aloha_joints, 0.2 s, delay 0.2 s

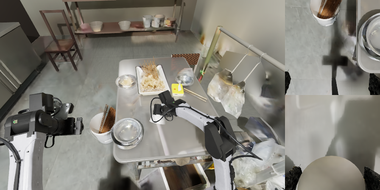R joints 25 121 96 -32 1 32, 489 -87 106, 51 21 -83, -6 -96 -28, 71. L joints 13 78 99 -85 6 10, 275 353 315, 46 -1 -89, 1 -100 2, 94. Camera -50 48 838, 69 -3 -72, -6 -100 -2
[0.218, 1.355, 1.734, -1.482, 0.113, 0.171, 1.00, 0.436, 2.105, 1.680, -0.554, 0.019, 0.556, 0.75]

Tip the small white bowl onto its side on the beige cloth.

[0.218, 1.355, 1.734, -1.482, 0.113, 0.171, 1.00, 0.339, 2.013, 1.760, -0.972, -0.116, 0.704, 0.68]
